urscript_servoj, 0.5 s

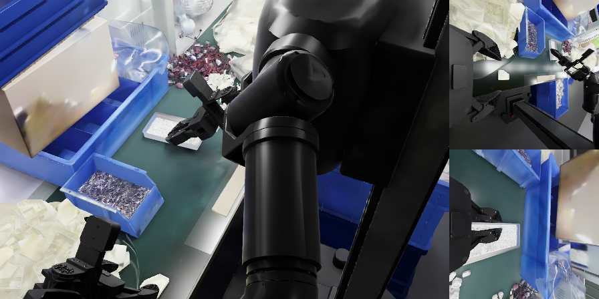R joints 22 -5 19 -121 -7 42 -17, 396 -108 23, 77 7 -64, 9 -100 0, 13. L joints 51 63 25 -105 14 -17 -70, 218 332 107, -5 -68 -73, -100 8 0, 85. Camera -135 698 948, 29 -64 -71, -91 -41 0
servoj([0.3793, -0.0866, 0.3239, -2.1205, -0.1243, 0.7318, -0.2886]) # right
rq_move(218) # right
servoj([0.8857, 1.1038, 0.4429, -1.8322, 0.2395, -0.2909, -1.2271]) # left
rq_move(22) # left

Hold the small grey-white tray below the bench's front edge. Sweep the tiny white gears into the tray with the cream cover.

servoj([0.4086, -0.1289, 0.3311, -2.3256, -0.2038, 0.8912, -0.3657]) # right
rq_move(170) # right
rq_move(20) # left
